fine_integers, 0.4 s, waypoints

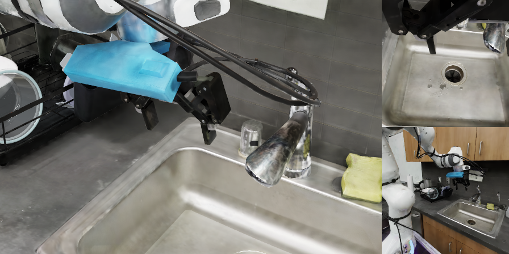R 498 -95 260, 18 -9 -98, 3 -99 10, 88. Camera -39 -451 698, 70 45 -55, 54 -84 0
49819,-9508,25978,30354,570,2710,8828

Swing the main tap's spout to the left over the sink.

54797,-17878,26452,29095,1447,5994,8828
